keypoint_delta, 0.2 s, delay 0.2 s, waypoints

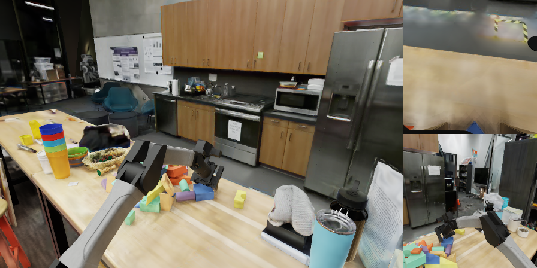R 36 540 841, 36 70 61, 86 1 -52, 74. Camera 556, 0 33 95, 100 -1 0

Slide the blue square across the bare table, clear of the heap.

R525492455475501498486500520
